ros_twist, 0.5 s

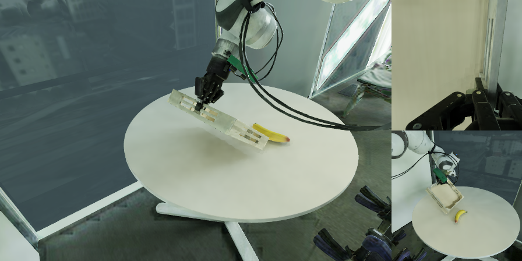R 731 165 220, -5 61 -79, -8 79 61, 15. Camera 206 536 570, 69 -46 -56, -58 -81 -5

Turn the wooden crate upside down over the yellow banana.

twist: {linear: {x: 0.054, y: -0.095, z: 0.055}, angular: {x: 0.38, y: -0.03, z: -0.39}}
gripper: {position: 0.000}
